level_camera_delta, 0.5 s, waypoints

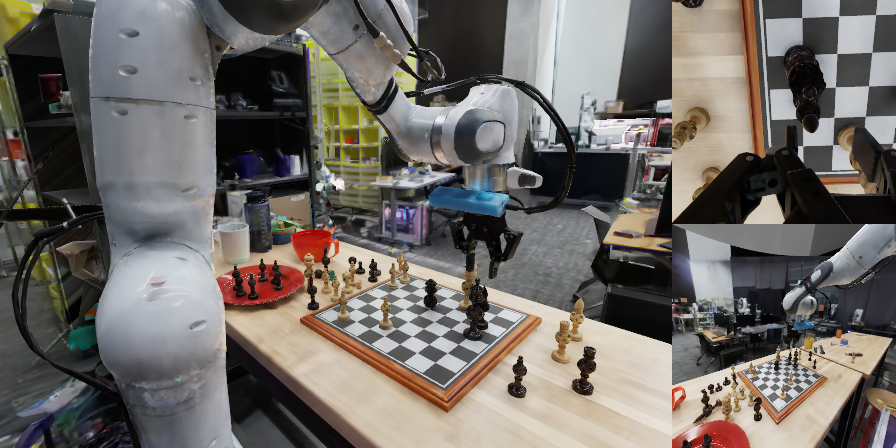R 281 284 680, 2 100 1, -63 0 77, 41. Camera 431, -1 26 97, 100 3 0

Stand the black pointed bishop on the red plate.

R510585502499496502500
